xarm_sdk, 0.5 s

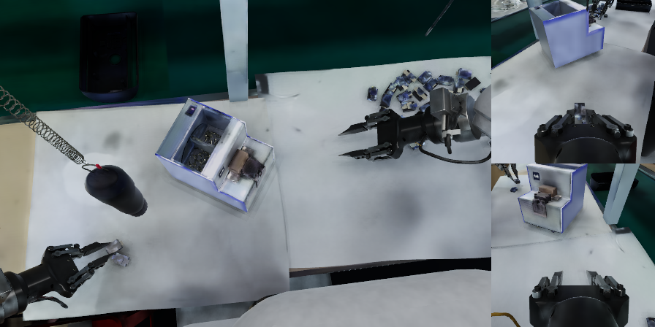R 382 -209 50, 13 71 -69, 98 -18 0, 42. L 231 266 44, 36 -67 -64, -88 -47 0, 18. Camera 121 23 879, 28 -3 -96, -12 -99 0
right.set_servo_cartesian([381.7, -209.2, 50.2, 179.9, -46.5, 79.9])
right.set_gripper_position(411)
left.set_servo_cartesian([231.4, 266.2, 44.4, -179.8, -49.9, -62.2])
left.set_gripper_position(174)

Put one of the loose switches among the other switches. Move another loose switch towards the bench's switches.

right.set_servo_cartesian([357.2, -189.2, 49.9, 180.0, -47.5, 81.4])
right.set_gripper_position(417)
left.set_servo_cartesian([223.4, 236.7, 43.6, -180.5, -50.0, -66.5])
left.set_gripper_position(5)
